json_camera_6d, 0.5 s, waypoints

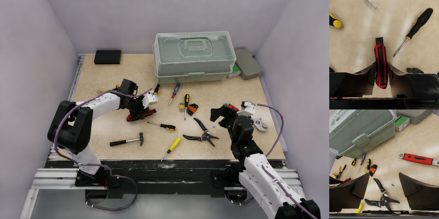R 274 17 844, -1 -68 73, 89 33 32, 92. L -118 25 936, 54 26 80, 32 82 -48, 36. Camera 864, 0 -48 -88
{"right": {"position": [0.274, 0.017, 0.844], "rotation": [0.457, -0.651, -0.606, 0.889, 0.327, 0.320], "gripper": 0.092}, "left": {"position": [-0.118, 0.025, 0.936], "rotation": [0.776, -0.517, -0.361, 0.318, 0.816, -0.483], "gripper": 0.036}}

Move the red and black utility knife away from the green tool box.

{"right": {"position": [0.274, 0.016, 0.844], "rotation": [0.457, -0.651, -0.606, 0.889, 0.327, 0.320], "gripper": 0.092}, "left": {"position": [-0.209, 0.024, 0.887], "rotation": [0.510, -0.829, -0.227, 0.777, 0.558, -0.292], "gripper": 0.000}}
